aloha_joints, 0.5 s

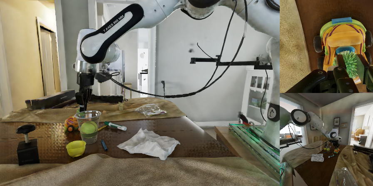R joints -5 48 -2 -79 1 136 -13, 770 -88 94, 15 -2 -99, -11 99 -3, 21. Camera 405 545 282, 16 -97 -17, -99 -16 0
[-0.086, 0.845, -0.038, -1.375, 0.020, 2.367, -0.224, 0.24]

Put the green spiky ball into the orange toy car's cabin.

[-0.084, 0.845, -0.040, -1.375, 0.020, 2.367, -0.224, 0.57]
